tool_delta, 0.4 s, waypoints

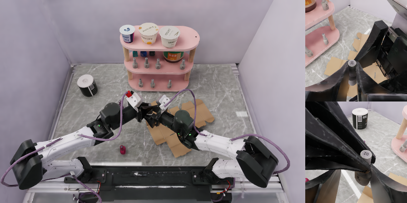R -30 743 430, -82 -1 57, 57 1 82, 51. L -17 705 435, 81 4 59, 59 0 -81, 13. Camera 966, 0 84 54, 100 0 0

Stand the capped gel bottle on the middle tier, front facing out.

R499513496491501500499 L505493497506502499487
